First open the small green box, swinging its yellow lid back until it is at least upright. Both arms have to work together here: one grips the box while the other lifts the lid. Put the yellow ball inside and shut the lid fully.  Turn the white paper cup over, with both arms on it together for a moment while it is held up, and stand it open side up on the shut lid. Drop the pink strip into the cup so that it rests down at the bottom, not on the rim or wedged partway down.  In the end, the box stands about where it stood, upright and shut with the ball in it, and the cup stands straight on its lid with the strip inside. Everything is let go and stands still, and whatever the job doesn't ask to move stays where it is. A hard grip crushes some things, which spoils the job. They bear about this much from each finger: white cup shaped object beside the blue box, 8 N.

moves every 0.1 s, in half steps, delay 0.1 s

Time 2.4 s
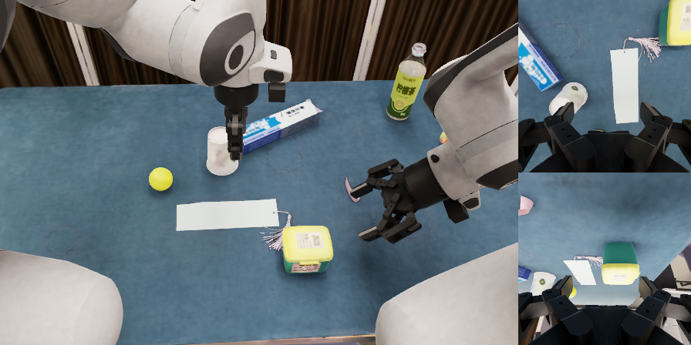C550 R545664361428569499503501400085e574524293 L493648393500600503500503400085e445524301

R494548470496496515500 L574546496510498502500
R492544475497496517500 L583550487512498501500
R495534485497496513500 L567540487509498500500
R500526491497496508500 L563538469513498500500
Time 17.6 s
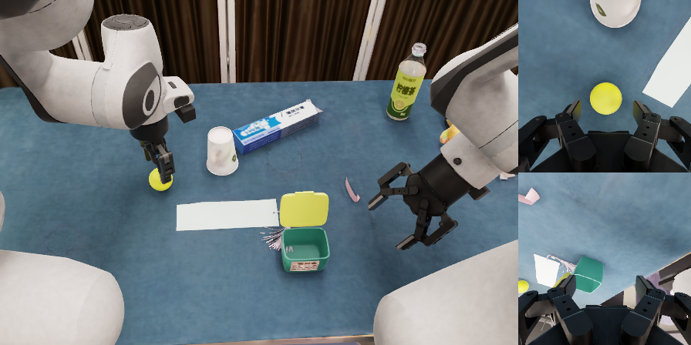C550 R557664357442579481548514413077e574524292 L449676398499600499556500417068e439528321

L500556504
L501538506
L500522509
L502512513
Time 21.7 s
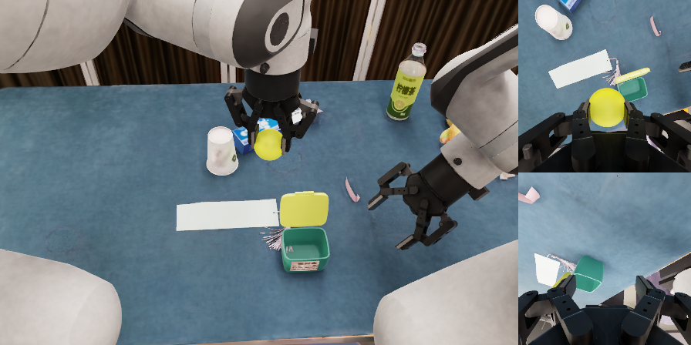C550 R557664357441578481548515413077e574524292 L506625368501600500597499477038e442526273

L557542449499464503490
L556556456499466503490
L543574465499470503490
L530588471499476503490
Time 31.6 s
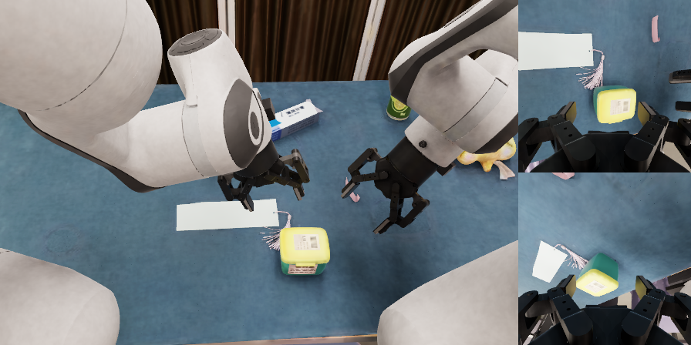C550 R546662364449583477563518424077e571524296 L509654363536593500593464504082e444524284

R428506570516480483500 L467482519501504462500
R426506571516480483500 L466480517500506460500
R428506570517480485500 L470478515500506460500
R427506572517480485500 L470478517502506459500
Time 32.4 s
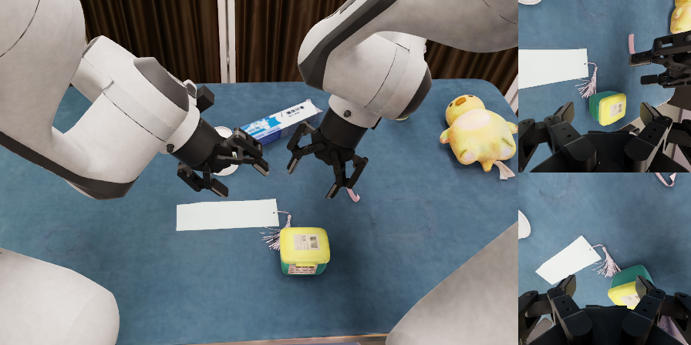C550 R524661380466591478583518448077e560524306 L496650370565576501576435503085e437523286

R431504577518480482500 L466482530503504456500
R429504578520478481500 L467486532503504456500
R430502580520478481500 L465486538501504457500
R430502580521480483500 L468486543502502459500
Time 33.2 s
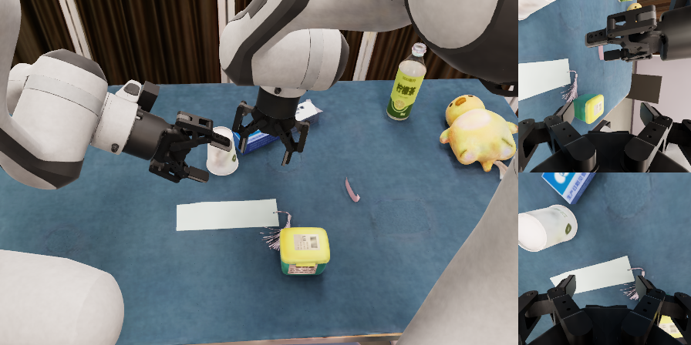C550 R502661396485598485596511475077e546529318 L485643376589546502546411502085e434523298

R423498583521480485500 L454496547503504461500
R426498580521480487500 L454498543504506462500
R443498564515488490500 L464502536504506471500
R451496558514490493500 L463502534504506471500
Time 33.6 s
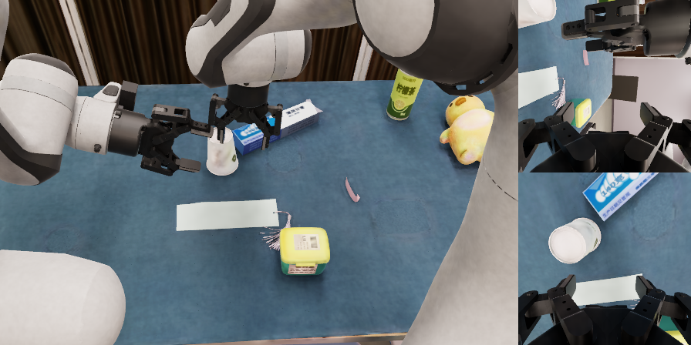C550 R492661405493599490599506489077e540532322 L479641381596529503529404502085e432525310

R460494554514492493500 L465500533503506470500
R464490549513494494500 L462498532503506470500
R465488542511496495500 L462502530503506474500
R470488535509498496500 L468506525503506479500
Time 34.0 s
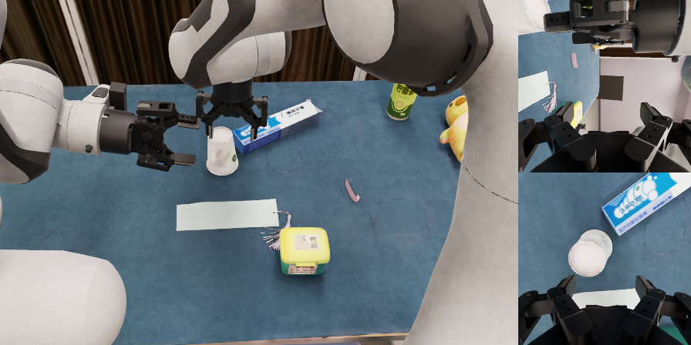C550 R487662410497600494600503496077e536535326 L475639384599517502517401501085e430528320

R477488530509500496500 L472506521504506482500
R479488526507500496500 L476504519504506482500
R481486525507500496500 L473502518504506482500
R480486523506500499500 L471500519504504482500
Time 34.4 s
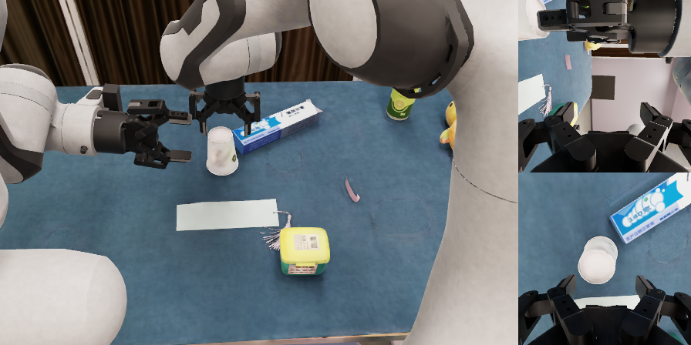C550 R484662413499600497600501500077e533536327 L472639386600509502509400501085e429531327

R480486523506500499500 L471502519504504482500
R483486520506502499500 L474504515504504485500
R488486517505502497500 L481506512504504489500
R492486515504504498500 L484506508503504492500
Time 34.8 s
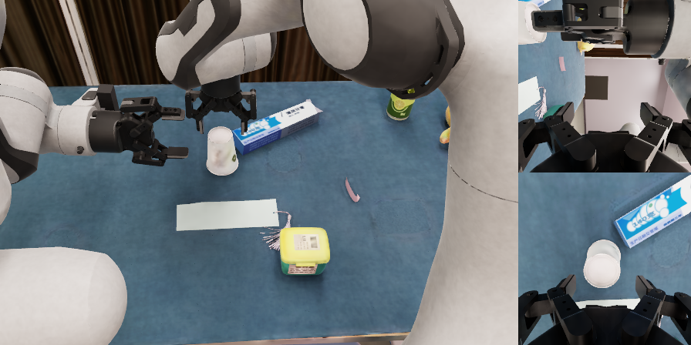C550 R482662414500600498600500502077e532537328 L470638388600503502503400501085e427533331

R493486513504504500500 L487504506504504494500
R493484513504506500500 L489502505504504496500
R495484512504506500500 L487502506504504496500
R495486512504504500500 L489504505503504496500
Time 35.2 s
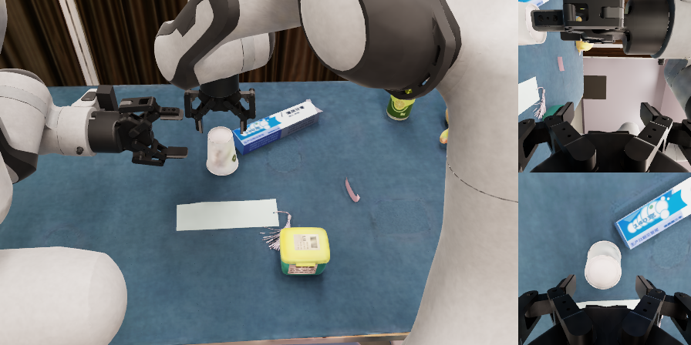C550 R482662415500600498600500502077e532537328 L470638388600502501502400501085e427534333

R496490506 L493506504
R498494501 L496506502
hold
hold
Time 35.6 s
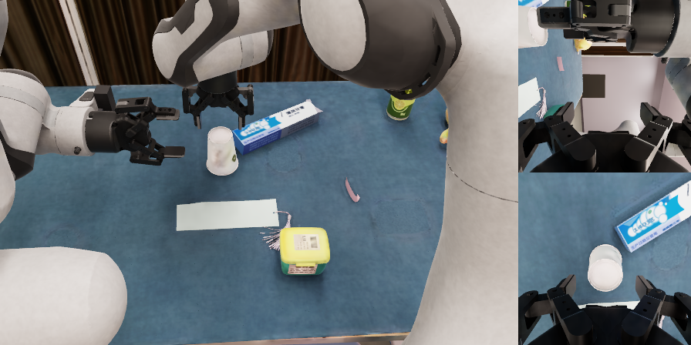C550 R481661416500600500600500500077e532537328 L468639389600500500500400500085e427536335

L502496499
L504496498
L504496498
L504496498
L504496498
L504496498
L504496498
L504496498
L502496499
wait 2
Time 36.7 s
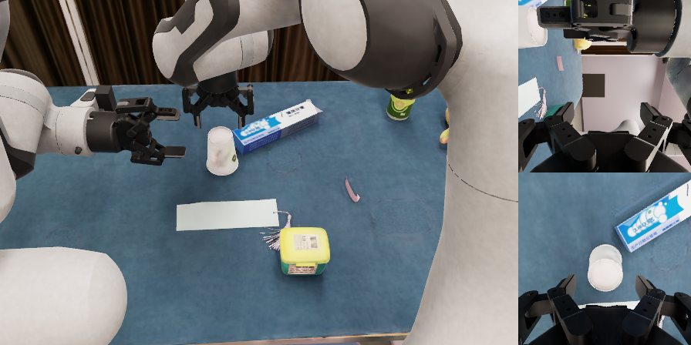C550 R481660416500600500600500500077e532537328 L468639389600500499500400500085e427536336

hold
hold
hold
hold
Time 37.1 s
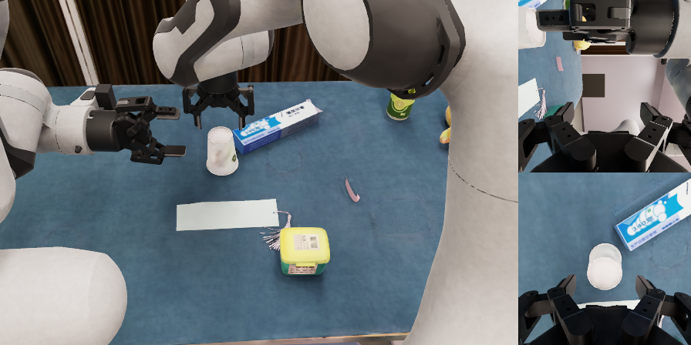C550 R481660416500600500600500500077e532537328 L468639389600500499500400499085e427536335

hold
hold
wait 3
R499512503
R497526504
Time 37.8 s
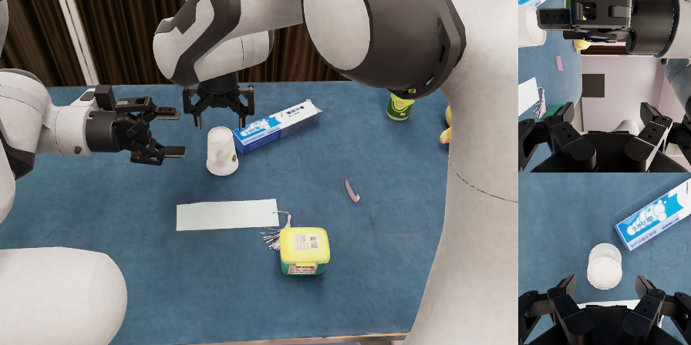C550 R481660416500600500600500500077e532537328 L468639389600500499500400500085e427536335

R496534502
R497540504
R496546504
R495548507
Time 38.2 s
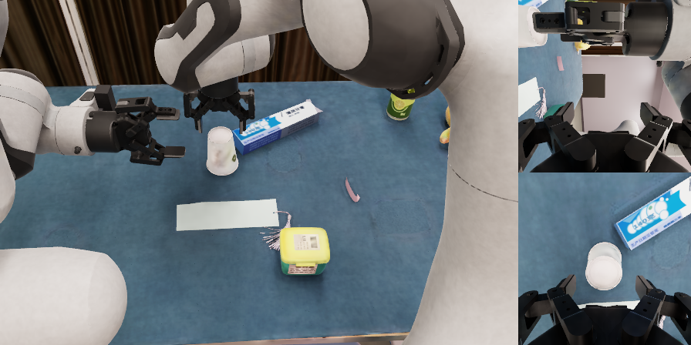C550 R481663415500600500600500500077e532537328 L468639389600500500500400500085e427536335

R493548508
R492542511
R492534511
R492528511
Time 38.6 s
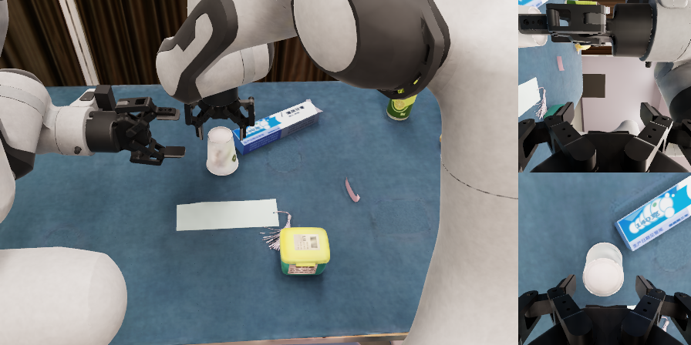C550 R481667414501600500600499500077e531539329 L468639389600500500500400500085e427536335

R492526511498500501479
R492524511498500501479
R492526511501500502482
R492524511501500502490
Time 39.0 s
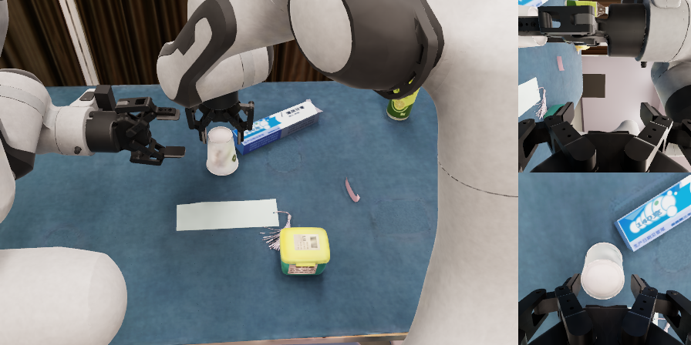C550 R482669414501600500600499500061e530539330 L468639389600500500500400500085e427536335

R492520511
R494518510
R494520510
R494526510
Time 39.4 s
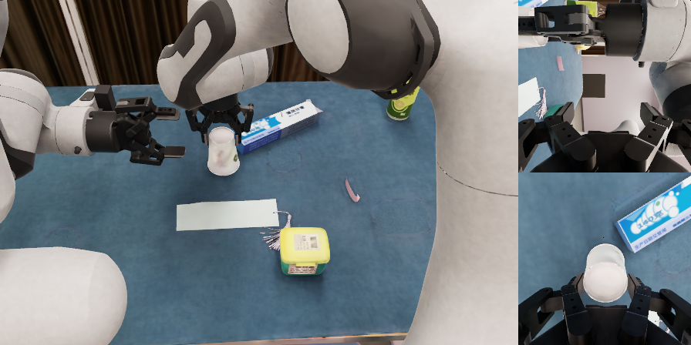C550 R481670415501600500600499500055e530540331 L468639389600500500500400500085e427536335

R493530508
R493534508
R493534508
R493532508
R493530508
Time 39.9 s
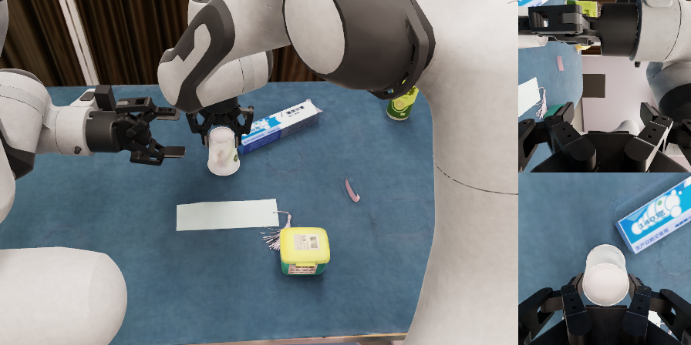C550 R481671415501600500600499500055e530540331 L468639389600500500500400500085e427536335

R493532508
R493536508
R493538508
R493540508
R493542508
R493542508
R493542508
R493544508
R493544508
R493544508
R493544508
R493546508
R493546508
R500500500
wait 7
R500474500 L476506501500492500500
R500446500 L454510503500484500500
R498428496499500507500 L426516504502474499500
R496416493497498513500 L403518504502466499500
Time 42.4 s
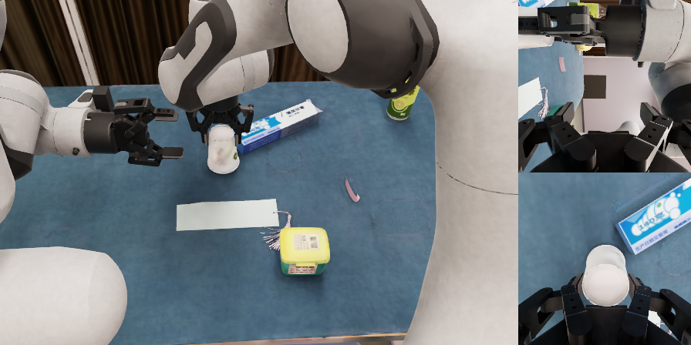C550 R481669415500600501600500501055e531540331 L466640389600501502501400501085e426536335

R497422490495498516500 L401518503504464498500
R497444481492496524500 L399520504503462496500
R495464476490494530500 L402522504503462496500
R494480474490494530500 L413524505503466496500
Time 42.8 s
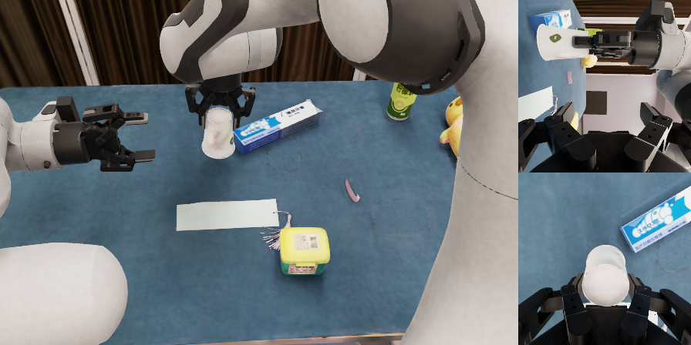C550 R480658416490600500600510502055e536535327 L452642390598502519502400501085e421536333

R492488475491492536500 L450522512504472498500
R486490476492492542500 L485522519504480498500
R484488477493492548500 L504518516504488498500
R486486480494492550500 L509516509502494499500
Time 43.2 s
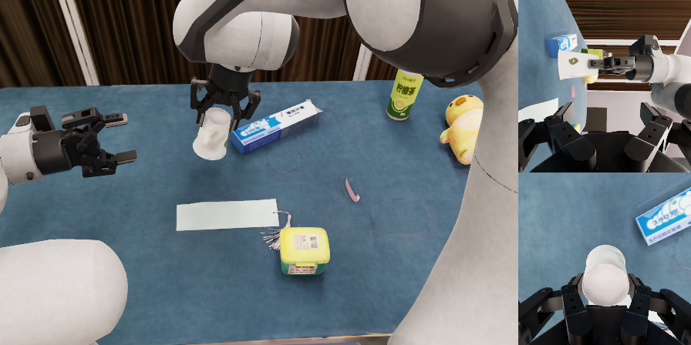C550 R479656412471596494596529505055e540534326 L445643391595501532501400501085e419536332

R486484480494492550500 L505514506
R485484479492490551500 L502512504
R481482476489488550500 L499512503
R479480475488488553500 L499510503
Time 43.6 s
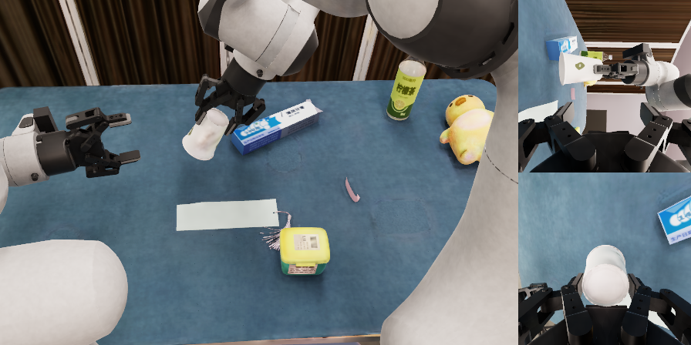C550 R477655411448585490585553507055e544533327 L446644392594501533501400501085e419536333

R478480478488488553500 L499510503
R476484479488490553500 L499510503
R477488480488490553500 L499508503
R476494483488490553500 L499504503
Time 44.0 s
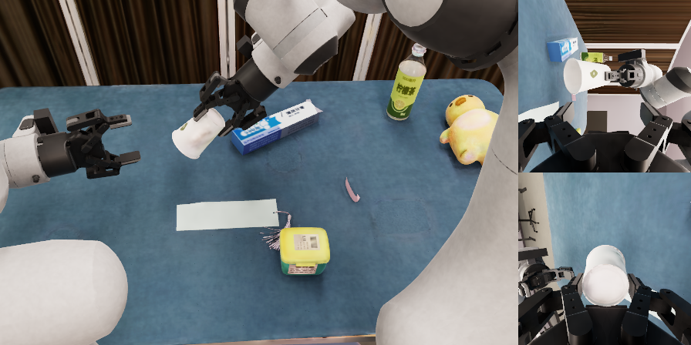C550 R475650407429568483568573508055e547534329 L446645392594501534501400500085e419536333

R474496484489488555500
R475496486489488555500 L497496504
R473496491487488555500 L497496504
R472494494487488555500 L497496504
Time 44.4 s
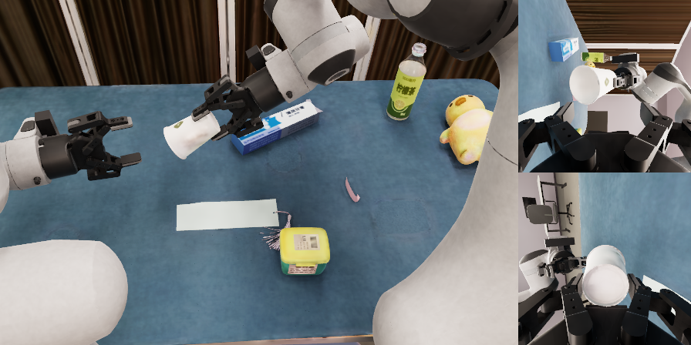C550 R474648403415547477546588507055e550536335 L446646392594501534501400500085e419537334

R472494498488490553500 L498496501
R473494500488490553500
R476498505489492541500
R476496505489492541500
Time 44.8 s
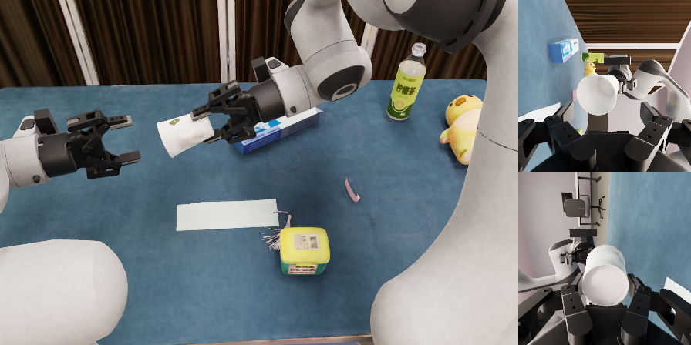C550 R472646400407524471523597505055e552541342 L446646393594501534502400500085e419537334

R477494503490492543500
R479494504490492538500
R483500506494494528500
R487506511495496516500
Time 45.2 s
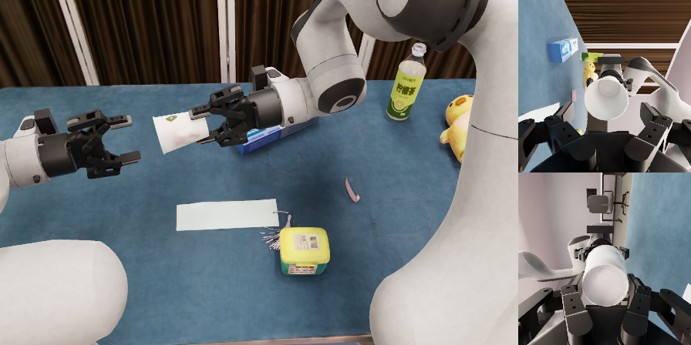C550 R470645399406507468506600502055e553546349 L446645392594501534501400500085e419537334

R488504513496496511500
R489500510496496509500
R491498509496498506500
R493502508496498504500
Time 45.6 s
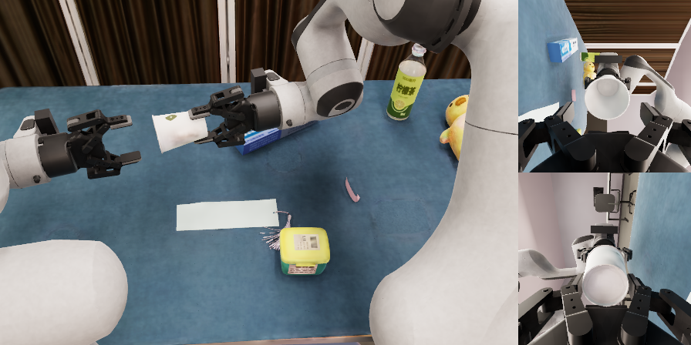C550 R469645400406502467502600502055e554549351 L446645392594501534501400500085e419537334

R496506504
R497504504
hold
hold
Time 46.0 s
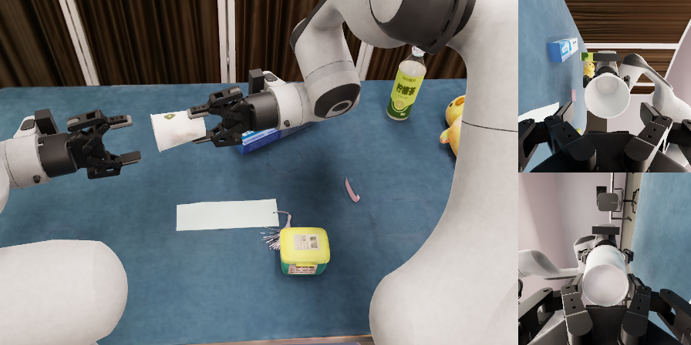C550 R468645400406500466500600501055e554551353 L446645392594501534501400500085e419537334

hold
R501496497
R501496497
R501498497
